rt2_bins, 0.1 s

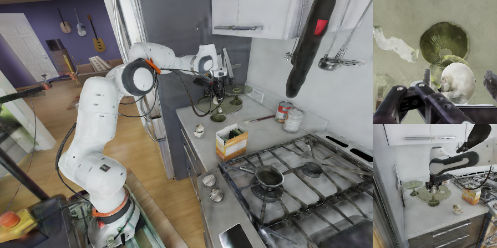R 753 107 143, 17 -3 -98, 19 98 0, 69. Camera 50 -480 589, 50 66 -56, 75 -65 -10

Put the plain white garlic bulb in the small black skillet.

0 128 128 128 128 128 128 51
